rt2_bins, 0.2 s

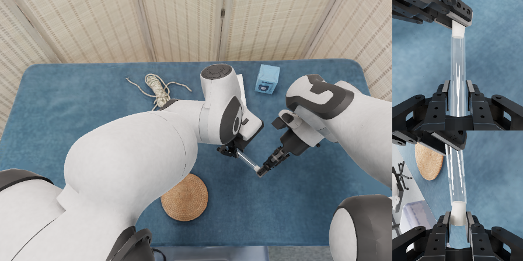R 433 -180 95, -50 56 -66, 44 -50 -75, 18. L 492 -100 100, -23 -27 -94, -76 65 0, 19. Camera 218 8 871, 40 3 -92, 6 -100 -1

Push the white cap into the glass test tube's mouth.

0 130 129 127 133 121 135 255 127 128 128 128 128 129 254
